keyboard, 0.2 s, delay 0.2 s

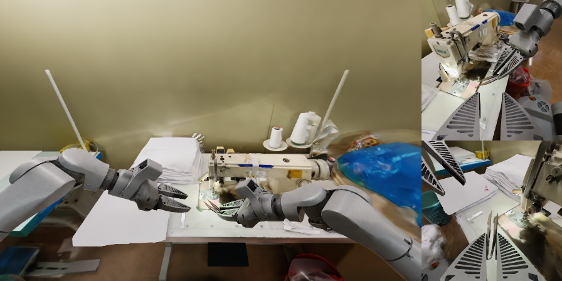R 36 566 400, -62 66 41, 57 2 82, 18. L -93 493 384, 71 67 22, 32 -2 -95, 45. Base. Camera 664, 0 53 85, 100 1 0

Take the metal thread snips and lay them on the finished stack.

R> d16 r7 s2 q12 l2 x14 L> d30 f3 w2 e7 j1 x1
